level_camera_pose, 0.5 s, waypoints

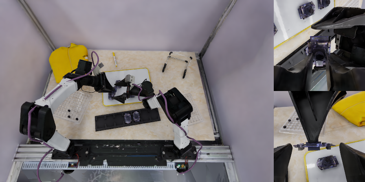R -113 783 409, -99 -9 10, 10 3 99, 86. L -134 772 411, 72 64 25, 67 -74 -4, 22. Camera 931, 2 89 46, 100 -2 0
R472696352401491510510503599086 L466693353572564525567426496022

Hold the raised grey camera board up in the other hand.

R470695353401490509510500600087 L466693353572564525567426496000
